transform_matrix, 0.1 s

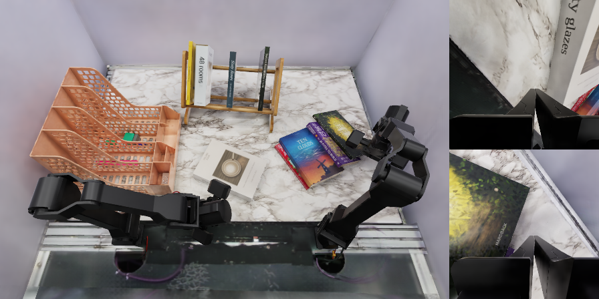R 278 -506 51, 18 -29 -94, -62 -77 12, 0. L 76 23 55, 39 -44 -81, 77 -32 55, 0. Camera -169 17 853, 50 0 -87, 1 -100 1
right matrix: 0.762 -0.623 0.176 0.278 -0.564 -0.772 -0.294 -0.506 0.319 0.125 -0.940 0.051; gripper: 0.000
left matrix: 0.500 0.773 0.390 0.076 0.840 -0.322 -0.437 0.023 -0.212 0.546 -0.810 0.055; gripper: 0.000

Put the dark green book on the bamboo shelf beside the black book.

right matrix: 0.761 -0.626 0.171 0.286 -0.566 -0.769 -0.298 -0.501 0.318 0.130 -0.939 0.038
left matrix: 0.499 0.774 0.389 0.076 0.840 -0.323 -0.436 0.023 -0.213 0.544 -0.812 0.054
